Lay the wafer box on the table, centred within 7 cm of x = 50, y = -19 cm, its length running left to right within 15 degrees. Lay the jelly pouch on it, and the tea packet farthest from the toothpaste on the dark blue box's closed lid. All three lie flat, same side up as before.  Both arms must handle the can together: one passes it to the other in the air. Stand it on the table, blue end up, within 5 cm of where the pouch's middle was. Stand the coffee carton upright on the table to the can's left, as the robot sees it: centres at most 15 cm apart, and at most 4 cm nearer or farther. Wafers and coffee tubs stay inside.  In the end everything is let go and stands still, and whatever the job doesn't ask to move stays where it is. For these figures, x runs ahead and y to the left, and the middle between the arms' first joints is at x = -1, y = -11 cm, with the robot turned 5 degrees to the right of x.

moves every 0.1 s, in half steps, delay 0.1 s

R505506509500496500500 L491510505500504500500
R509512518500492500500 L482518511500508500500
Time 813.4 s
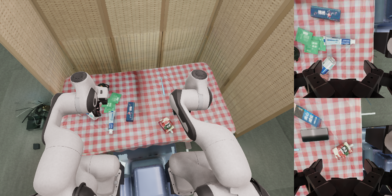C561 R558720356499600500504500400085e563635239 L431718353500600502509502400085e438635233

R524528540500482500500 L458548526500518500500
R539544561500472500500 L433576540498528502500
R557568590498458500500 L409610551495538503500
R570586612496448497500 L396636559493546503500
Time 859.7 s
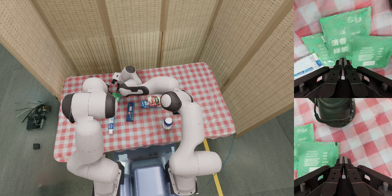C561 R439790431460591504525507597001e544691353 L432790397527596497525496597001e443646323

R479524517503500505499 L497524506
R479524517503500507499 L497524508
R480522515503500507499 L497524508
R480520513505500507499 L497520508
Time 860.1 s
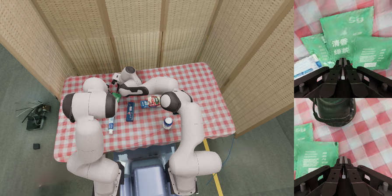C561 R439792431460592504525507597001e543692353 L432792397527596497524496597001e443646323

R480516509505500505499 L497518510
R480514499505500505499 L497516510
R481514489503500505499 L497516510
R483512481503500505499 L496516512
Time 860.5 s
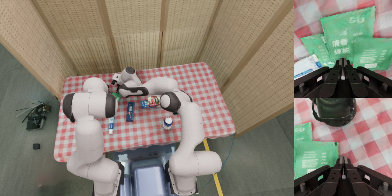C561 R438793431459591504525507597001e543692353 L432792397527596497524496597001e443647323

R485510478 L498516512
R488506484 L497516510
R490506484 L499516510
R492506485 L500516512
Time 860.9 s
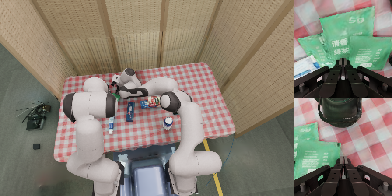C561 R437793428458591504524507597001e543692353 L432792398528596498524495597001e444647324

R491506480 L500516516
R489506476 L501516520
R488506472 L502516525
R485506467 L504514529
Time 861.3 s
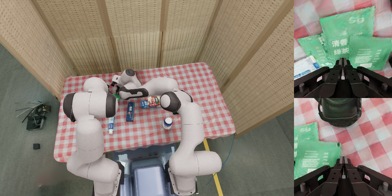C561 R437793428458591505525506597001e543691353 L432792398528596498524495597001e444647324

R483506467 L503514531
R483506467 L504516529
R483508467 L504514529
R483508467 L504514529
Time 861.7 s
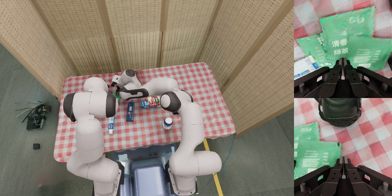C561 R437793428458590506526505597001e543690353 L432792399528596498524495597001e444647324

R483508467 L504514529
R483508467 L504514529
R483508467 L504514529
R483508467 L504514529
R483508467 L504514529
R481510467 L504514527
R481506467 L504510527
R481502467 L504504527
R481492467 L504492527
R483482465 L504478527
R485468463 L506458525
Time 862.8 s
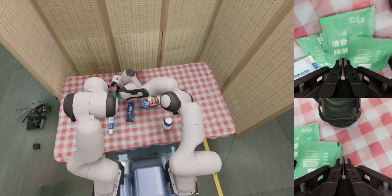C561 R437792428458590507526505597001e544689353 L432792399528596498524495597001e444647324

R488456460 L507436521
R498448449 L517420511
R507446440 L528404500
R526454421494498501499 L547406483
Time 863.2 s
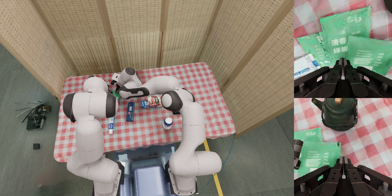C561 R437786429458590508526503597001e545686352 L433790400528596497525496597001e444647323

R539462405492498501499 L562410465
R554478387492496501499 L579424445
R564488374492496501499 L589436435
R573496367494498501499 L594448427506498501499
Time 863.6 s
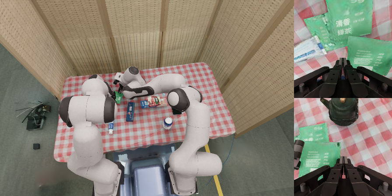C561 R446779423458590508526503596001e553675349 L441782394528596495526497597001e445641315

R576500362494498501499 L597456424506498503499
R578500362 L597462424508496503499
R575498364 L596464426508496503499
R566500372 L589468435508496501499
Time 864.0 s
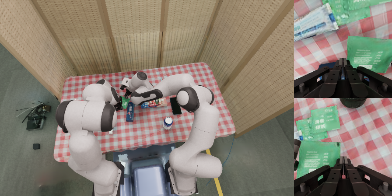C561 R460779411458591507527505596001e562665345 L455781381528596494527498596001e446636306

R557502379 L582472442508494501499
R538506397 L563480459510494500499
R521510412 L549486473510492500499
R502510432 L531488493510492500499
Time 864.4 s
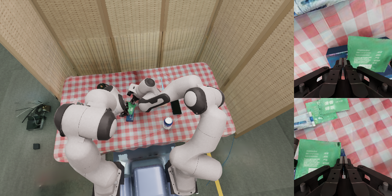C561 R471781400459591507527505596001e569658340 L466781371527596493528499596001e447633301

R488512446499494504499 L519490505510492500499
R478510456499494504499 L509486518510494500499
R473508462 L507486523510494500499
R469506465 L504486527510496500499
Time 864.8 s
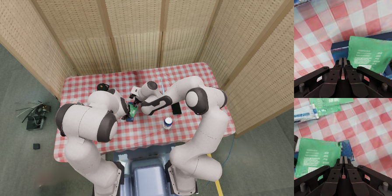C561 R476783396459591506527505596001e570657338 L469783367527596494526499597001e448633300

R467504467 L504486527510498500499
R464502468 L504486527508498501499
R464502468 L504484529508498501499
R464500468499496504499 L504484529508498501499
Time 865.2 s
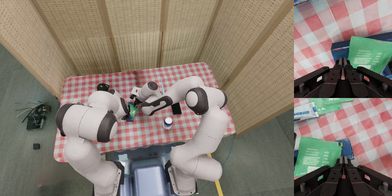C561 R476784395459591507527505596001e570657338 L469783367528596494526498597001e448633300

R462500468499496504499 L504484529508498501499
R462500468499496504499 L504484529508498501499
R462500468499496504499 L504484529508498501499
R462500468499494504499 L504484529508498501499
R462500468499494504499 L504484529508498501499
R464498470499494504499 L502486527508498501499
R464498472499494504499 L503486523508498501499
R467496481499494504499 L502486516508498501499
R468494487499494504499 L499488510508498501499
R470488496499494504499 L496486499508498501499
R473482506499494504499 L497482491508498499499
R476468513499496504499 L496468483506500499499
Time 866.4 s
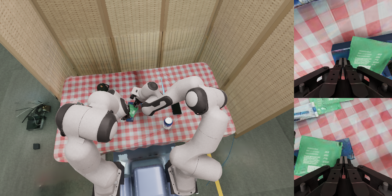C561 R476784395459591507527505596001e570657338 L469784367527596495525498597001e448633300

R481454519 L496454475
R499436522500508502540 L480430475504512501540
R519422523500520498540 L460414472502520502540
R552412514499538494540 L426402479501534504540
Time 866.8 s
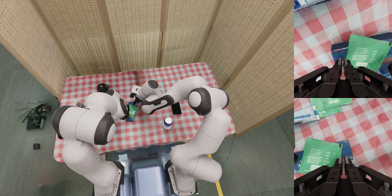C561 R476781396459591506528507596005e573656337 L468781367526596498527495596004e447632297

R581406500498552488540 L401394483499546504540
R618410485495568481540 L370398488499558506540
R643416477493580477540 L353406496501570508540
R662424472492586474540 L340416504503576509540
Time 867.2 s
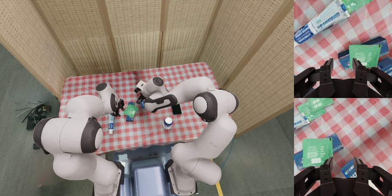C561 R489769398464592513554510584048e574645324 L452767369521598494550494586045e436628286

R656432473493582477533 L335426507502580510536
R623450478495564479523 L385450501499558508527
R593464484497550481514 L385454501501558508518
R571472488496542485500 L428470493497542508509
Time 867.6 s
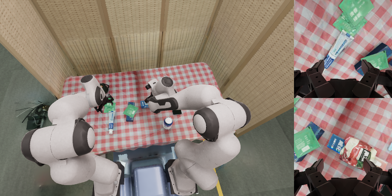C561 R512761394478596518582509556083e569632304 L430758373514599492576494564080e431627281

R545472499498532490500e492486458 L453480487497528506500
R561464501495542491500e540494464 L426474493497538508500
R549456509499536496500 L439480491497532506500
R577438512496550499500 L397470499499548508500
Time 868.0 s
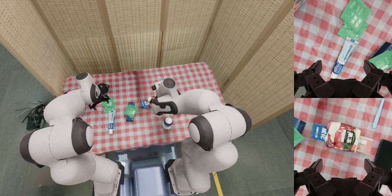C561 R523762390489598516592504540085e565629296 L422755375511599492585495552085e430627281

R598424509495564503500 L366464506501560508500
R618410506493578505500 L336460512503572509500
R633398506493584507500 L320460515505578509500
R632390508495584507500 L324472516505576509500
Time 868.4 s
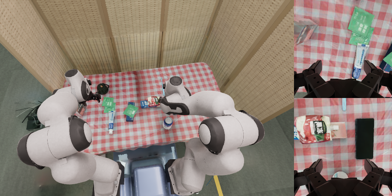C561 R545760385500600509600499503085e575629290 L403750378506600495597495523085e428628282

R632384512495584507500 L334484515503574509500
R613388517499574506500e590522425 L364498514501564508500
R596394521501564504500e574522436 L391508514499554506500
R565410526504546503500 L429516512499538504500
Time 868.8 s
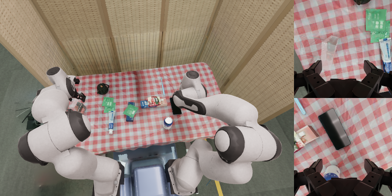C561 R566751381501600499592499461085e586630281 L379746381501600499599499487085e427629287

R544422529506532503500 L454520509500524502500
R525436534510516501500 L477516503498514500500
R511444536510508500500 L488510498498506500500
R505450537512502500500 L495502495
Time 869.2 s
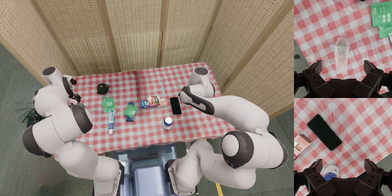C561 R573747380499600496584499446085e590632276 L372748384499600499597501474085e427630293

R503450537512500500500 L495498493
R502450539512500500500 L497498493
R502450539512500500500 L497498491
R501454533510500500500 L499498492
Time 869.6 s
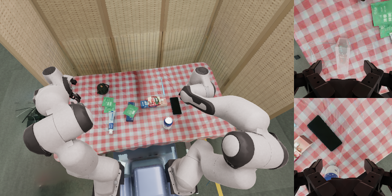C561 R574745381499600497584499445085e590632276 L371748384499600499596501473085e427630294

R497468522508500499500 L501498494
R495484509 L503498494
R496496501 L507500497
R496504497 L507500497
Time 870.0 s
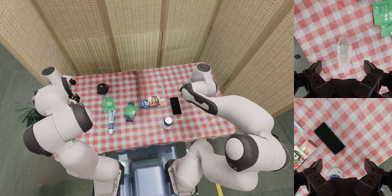C561 R574740385499600501584502445085e592633274 L370748383499600499596501474085e427630293

R499506496 L509500497
R501506496 L507500497
R500506498 L505500497
R500506498 L503498496
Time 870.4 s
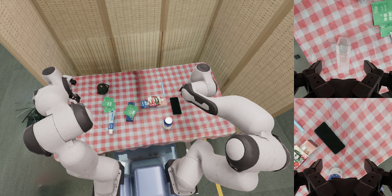C561 R574740385499600501584502445085e593633274 L371748383499600499596501473085e427630294

R500506498
R502504500
R502504500
R502502502
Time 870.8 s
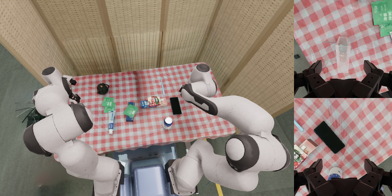C561 R573740384499600501584501445085e593633274 L371748383499600499596500473085e427630293

R504502503
R504502503
R504502503
R504502503
R502500502
R501500504
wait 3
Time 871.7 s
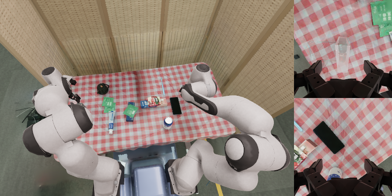C561 R574741384499600501584501445085e592633274 L371748383500600499596500473085e427630293

hold
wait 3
L500512500
L498526500
L498546500500502500500
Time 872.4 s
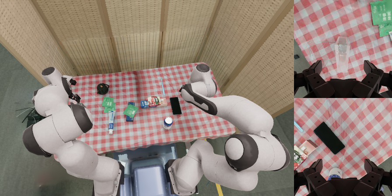C561 R574741384499600501584501445085e592632274 L371748383500600499596500473085e427630293

L495560503
L491566507502506502500
L487558508499506504500
L484552510499504504500
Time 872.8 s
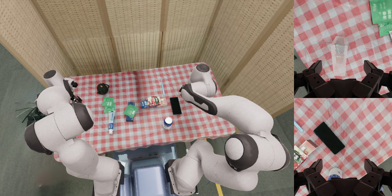C561 R574741384499600501584501445085e592632274 L372753381501600499596498473085e427631295

L484544510
L484540512
L484538510
L484536510
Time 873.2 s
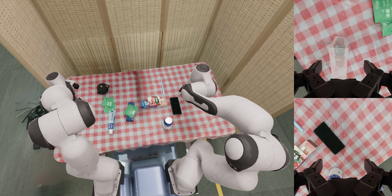C561 R574741384499600501584501445085e592632274 L373759381501600498596498472085e428632299

L485532508
L485532508
L485532508
L485528508
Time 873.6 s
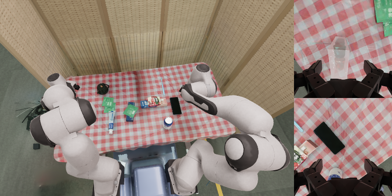C561 R574741384499600501584501445085e592632274 L372762382501600498596498472085e428633301

L485522508
L485518508502504502460
L487516508502504502460
L487514508502504502460
